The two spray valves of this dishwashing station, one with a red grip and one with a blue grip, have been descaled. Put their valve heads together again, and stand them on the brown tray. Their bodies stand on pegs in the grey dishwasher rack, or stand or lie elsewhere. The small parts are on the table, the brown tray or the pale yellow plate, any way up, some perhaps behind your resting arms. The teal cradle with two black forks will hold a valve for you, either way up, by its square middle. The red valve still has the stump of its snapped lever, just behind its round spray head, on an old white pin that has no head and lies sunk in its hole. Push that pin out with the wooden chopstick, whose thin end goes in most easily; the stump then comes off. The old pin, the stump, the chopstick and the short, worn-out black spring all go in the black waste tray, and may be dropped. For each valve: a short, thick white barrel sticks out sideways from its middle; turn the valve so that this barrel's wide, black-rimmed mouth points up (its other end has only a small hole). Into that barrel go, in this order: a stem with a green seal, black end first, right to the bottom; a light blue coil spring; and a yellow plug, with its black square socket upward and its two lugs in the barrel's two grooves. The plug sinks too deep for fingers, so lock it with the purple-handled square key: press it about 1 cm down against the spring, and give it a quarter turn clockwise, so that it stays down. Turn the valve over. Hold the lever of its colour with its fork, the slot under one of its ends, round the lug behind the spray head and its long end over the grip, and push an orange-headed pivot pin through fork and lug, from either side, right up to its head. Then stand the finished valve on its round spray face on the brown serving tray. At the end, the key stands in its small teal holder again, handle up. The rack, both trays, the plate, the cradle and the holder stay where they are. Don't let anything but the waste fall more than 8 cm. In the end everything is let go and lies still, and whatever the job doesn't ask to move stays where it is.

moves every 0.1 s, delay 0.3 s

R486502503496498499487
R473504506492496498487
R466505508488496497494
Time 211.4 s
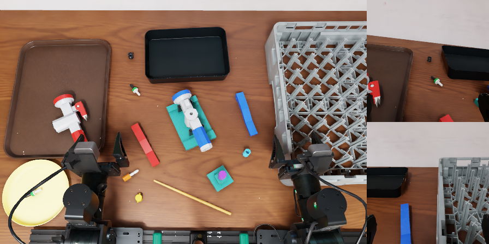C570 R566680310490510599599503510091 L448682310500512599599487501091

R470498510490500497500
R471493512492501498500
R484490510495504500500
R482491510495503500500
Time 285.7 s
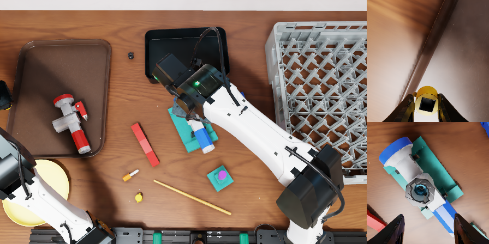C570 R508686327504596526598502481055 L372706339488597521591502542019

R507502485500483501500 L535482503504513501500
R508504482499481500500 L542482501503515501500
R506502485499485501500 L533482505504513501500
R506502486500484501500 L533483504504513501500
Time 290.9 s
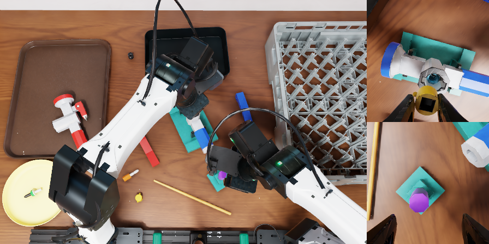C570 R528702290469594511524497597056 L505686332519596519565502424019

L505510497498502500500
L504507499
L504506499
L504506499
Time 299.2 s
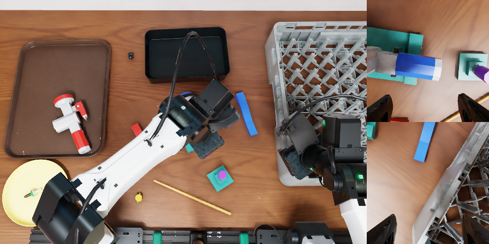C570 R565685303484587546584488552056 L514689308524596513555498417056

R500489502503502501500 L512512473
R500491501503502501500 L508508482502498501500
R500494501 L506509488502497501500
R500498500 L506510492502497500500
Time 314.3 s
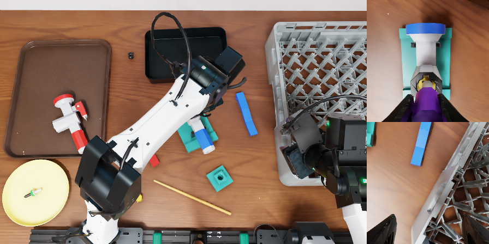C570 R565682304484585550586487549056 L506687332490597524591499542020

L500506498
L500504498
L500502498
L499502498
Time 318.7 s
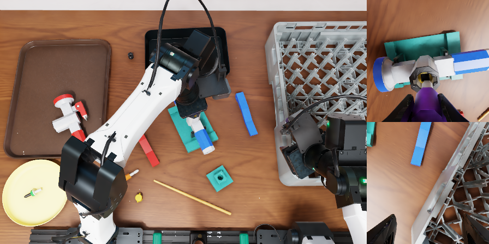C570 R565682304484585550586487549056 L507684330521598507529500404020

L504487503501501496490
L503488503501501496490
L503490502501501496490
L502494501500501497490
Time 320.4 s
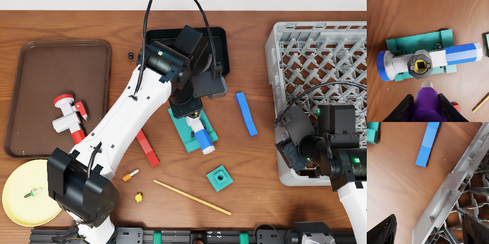C570 R562684308482589542582490556056 L504677326525596508527501404020

R483487519500486500500 L481488474503501502490
R481486520500484500500 L481490469502501503490
R477486524499482500500 L479488463503501503490
R482488518500485501500 L484490472503501502490
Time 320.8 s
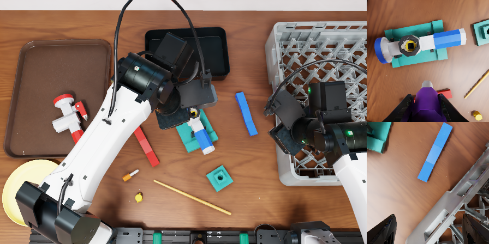C570 R557681315478590537573490567056 L498668318527595513526505404020

R481489518500485501500 L486493470504501502490
R479489518500483501500 L488499464503501502490
R476488523500481501500 L487499456504501502490
R481491516500485501500 L490499467503500501490
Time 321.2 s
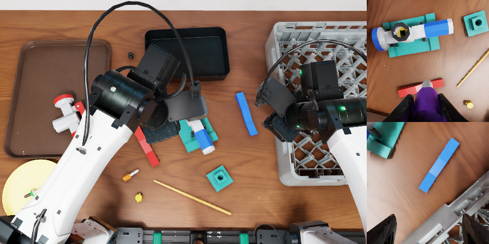C570 R553679321474591531564492576056 L493662309528595516526508404020

R480492516501485502500 L501509471502500501490
R478492517500483502500 L512522472501501501490
R476492520499481502500 L517528469501501500490
R475495519499481502500 L520529478500500500490
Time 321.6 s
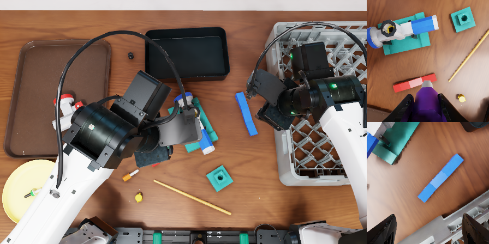C570 R547677326471592525551493586056 L491658297531593521522514404020

R475495517500481503500 L523531487498499500490
R475495516500481503500 L527536493496499501490
R479495513501484503500 L520534494495499503490
R479497512501484504500 L520536494494500504490
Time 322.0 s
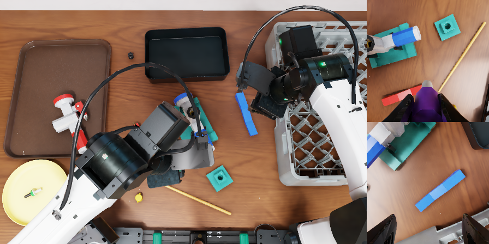C570 R541677331467593516536496593056 L500664289537591520515516402020

R478498511500483504500 L523536494493501503490
R476500512499482504500 L528540493492502504490
R479501510500485504500 L521535491492502504490
R478501509500484504500 L522535492492503504490
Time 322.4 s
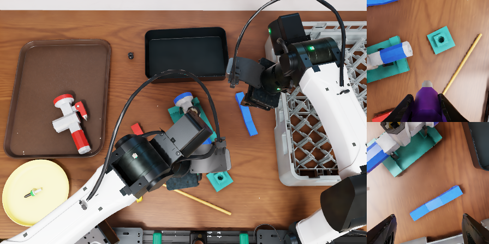C570 R537676335464593512524497597056 L508671289537591517513513402020

R478501507500483504500 L524535494493503503490
R475502509500480505500 L529539495492504504490
R480503506500485504500 L520529494494503503490
R479504505501484505500 L517529495495502504490
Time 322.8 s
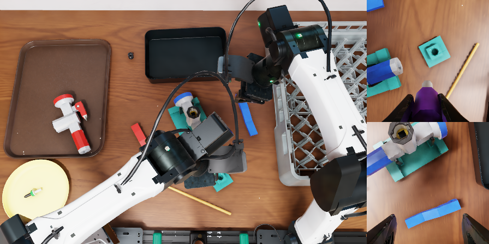C570 R531677338462592504507499600056 L518681289535593509508507401020

R477505503501482505500 L518530498497502504490
R476506503500481505500 L519534499497502505490
R473510500500477506500 L512534499498501505490
R470511497500474508500 L506529500
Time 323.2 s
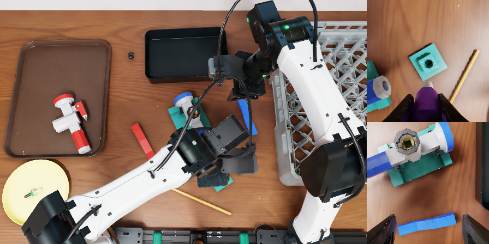C570 R527679339460592498494500600056 L523690289531595502504501400020

R476507498501480507500 L502519499
R478508495501484507500 L496516495500500504490
R481507492500488506500 L493516493499500505490
R482509490499489505500 L494515493499500504490
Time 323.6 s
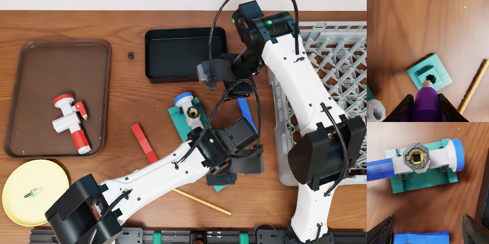C570 R520683338458590487470500596056 L528699291530595501503500400020

R484512489497491504500 L494514493499500504490
R487511493498493504500 L494513493499500504490
R489511495498496503500 L495511495500499504490
R490512496497498503500 L496507498
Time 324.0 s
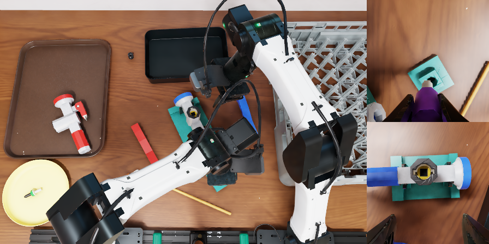C570 R516684335458589483461499592056 L528700290529596500502499400020

R491512495497499502500 L498503500
R490511496497500502500
R491511495497501502500
R491508496497501502500
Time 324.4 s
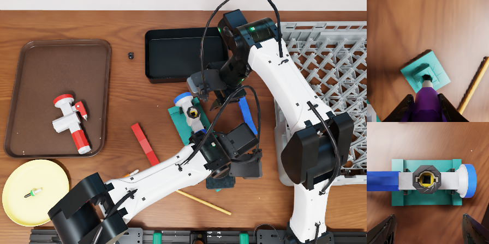C570 R514687334457588482458499591056 L526702289526597500502499400020

R493505496497501502500
R494501498498501502500
R494501498498501502500
R494500498498500502500
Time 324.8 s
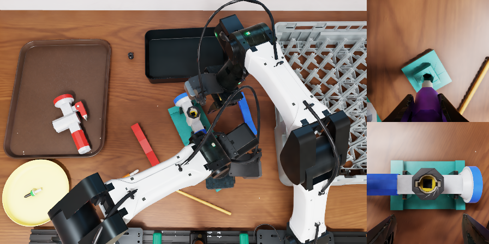C570 R513690333457588481458499591056 L526703289525597500503500400020

R495500498
R495501498
R497501499
R498501500
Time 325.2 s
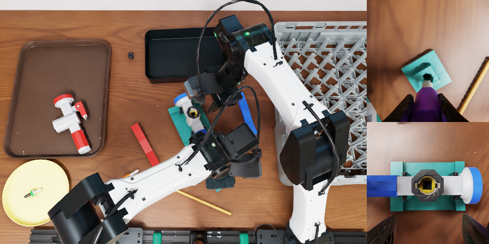C570 R513689333457588481459500591056 L526703289525597500503500400020

hold
R500502500
R500502501
R500502501
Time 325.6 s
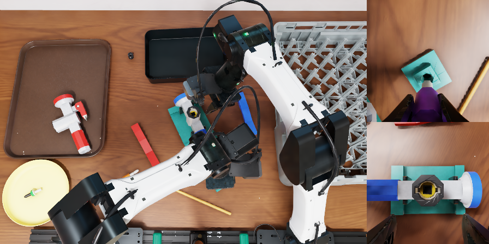C570 R512689333455587480459500591056 L526703289525597500503500400020

hold
hold
hold
hold
L500502500
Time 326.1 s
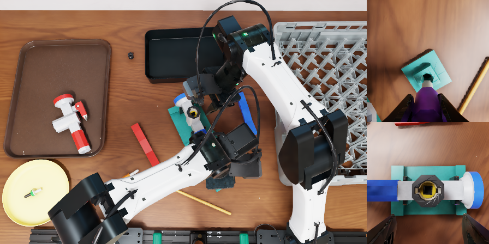C570 R512690333456587479459501591056 L526703289525597500503500400020

L500503500
L500506500
L499508500
L499510499
L499510499
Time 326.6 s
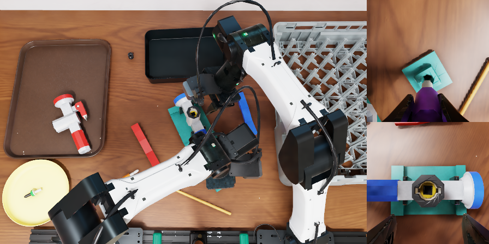C570 R512690333456587479459501591056 L527703289526597501503500400020

L499509499
L499508499
L499509499
L499509499
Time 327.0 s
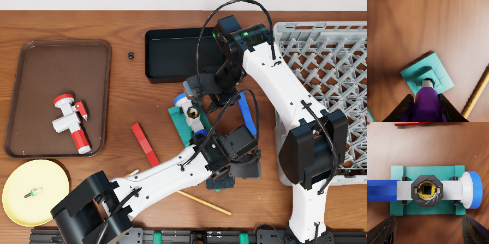C570 R512690333455587480459500591056 L527706289526597501503500400020

L499509499
L499510500
L500500500
L500500500
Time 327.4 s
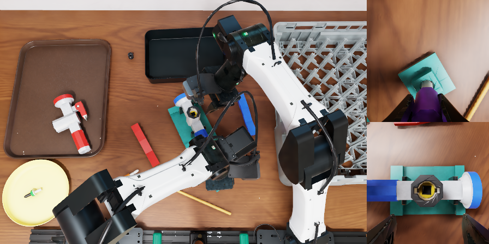C570 R512690333455587480459500591056 L527708289526597501503500400020

L501497501
L501497501
L501497501
R498505498 L501497501501500499530
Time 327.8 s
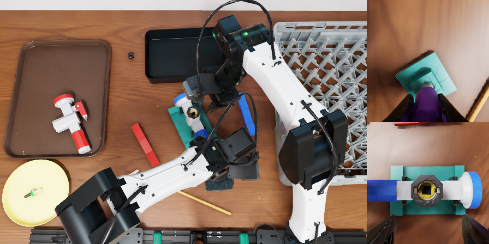C570 R512690333455587480459500591056 L527710289525597500503500400020

R495510497 L501497501501500499530
R493515495 L501497501500500499519
R494519490497501499500 L501497501
R495520490497501499500 L501497501
R495519489497501499500 L501497501
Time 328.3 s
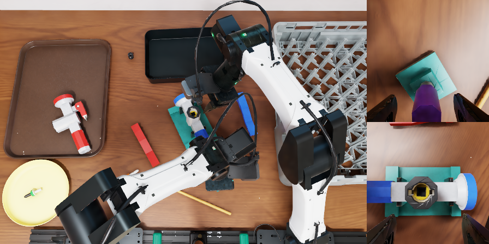C570 R510691334455587481458498591056 L527710289525597500503500400049

R495516490497501499500 L501497501
R496514490497501499500 L501497501
R497513491497501499500 L501497500
R500510492497501499500 L501497500
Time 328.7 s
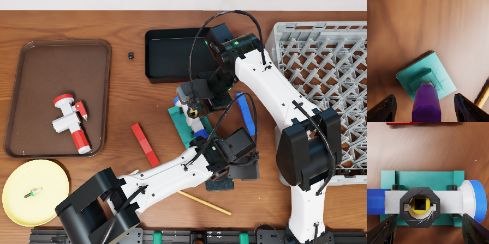C570 R507697332455587481458498591056 L527710289525597500503500400049

R500510493 L501497500
R499511493 L501498500
R498513492 L501498500
R498514491497501499500 L501498500
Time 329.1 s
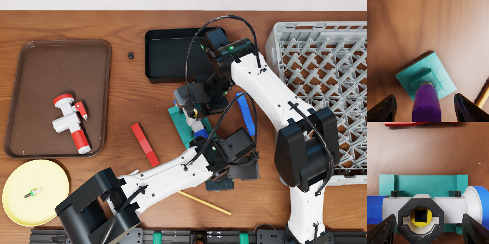C570 R506699332455587481458498591056 L527710289525597500503500400049

R500511491497501499500 L501498500
R501509492497501499500 L501498500
R502506494 L501498500
R502505494
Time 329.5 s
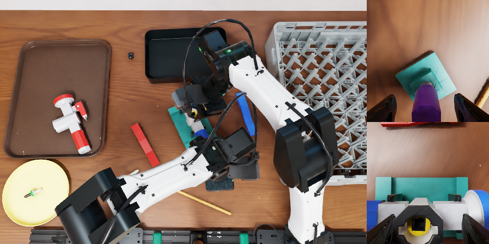C570 R505701331455587481458498591056 L527710289526597500503500400049

R502505494
R502505494
R501504495
R500501497
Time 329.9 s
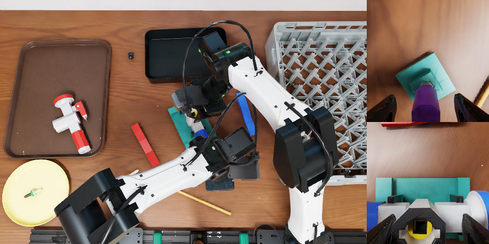C570 R505702331455587481459499591056 L527709289526597500503499400049

hold
hold
hold
hold
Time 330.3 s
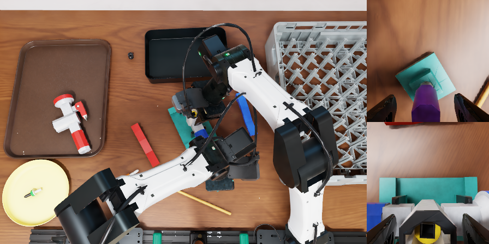C570 R505703330455587479459501591056 L527709289526597500503499400049

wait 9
R500499500500500500460
R500499500500500500460
R500499500500500500465
R500499500500500500464
R500499500500500500464
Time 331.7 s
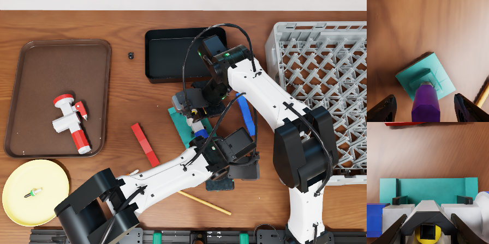C570 R505703329455587479459501591036 L527709289526597500503499400049

R498492503501500501490
R496486506503499501490
R494482508503499502490
R493478508504500502490
R493476508504500502490
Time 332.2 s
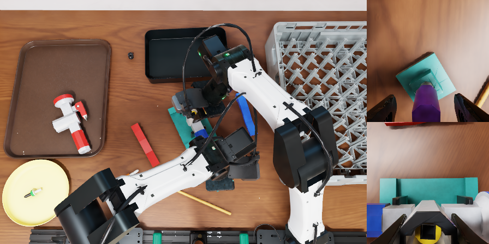C570 R505703329455587479459501591036 L527709289526596500503500400049

R494475505503500502490
R494471506503500502490
R496470506503500502490
R499470507503500502490
